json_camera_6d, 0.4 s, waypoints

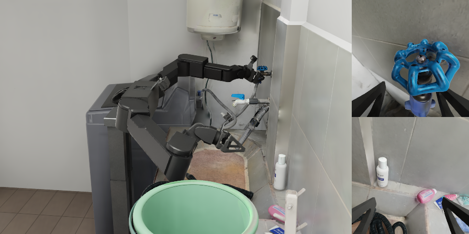R 247 115 1461, 93 37 0, -3 8 -100, 99. L 473 -237 2170, 82 7 56, 47 47 -74, 73. Base. Camera 834, 0 -94 -34
{"right": {"position": [0.247, 0.115, 1.461], "rotation": [0.365, -0.927, -0.085, -0.030, 0.080, -0.996], "gripper": 0.099}, "left": {"position": [0.473, -0.237, 2.170], "rotation": [0.320, -0.877, -0.357, 0.470, 0.475, -0.744], "gripper": 0.073}, "base": [0.000, 0.000, 0.000]}

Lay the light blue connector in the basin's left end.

{"right": {"position": [0.246, 0.115, 1.461], "rotation": [0.365, -0.927, -0.084, -0.019, 0.083, -0.996], "gripper": 0.099}, "left": {"position": [0.473, -0.229, 2.159], "rotation": [0.325, -0.875, -0.359, 0.657, 0.482, -0.579], "gripper": 0.064}, "base": [0.000, 0.000, 0.000]}
